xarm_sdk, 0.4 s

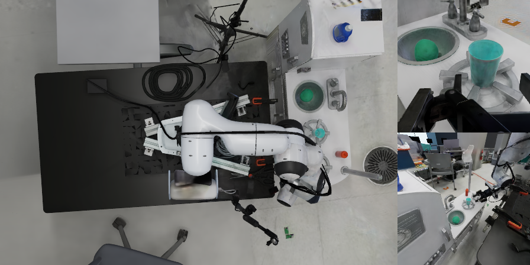R 576 -52 79, 53 75 -39, 82 -58 0, 69. Camera -58 22 2029, 5 0 -100, 100 -3 5
arm.set_servo_cartesian([575.8, -52.1, 79.4, 179.5, -67.1, 55.2])
arm.set_gripper_position(664)

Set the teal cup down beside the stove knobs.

arm.set_servo_cartesian([590.0, -32.3, 68.5, 180.8, -66.8, 53.9])
arm.set_gripper_position(658)
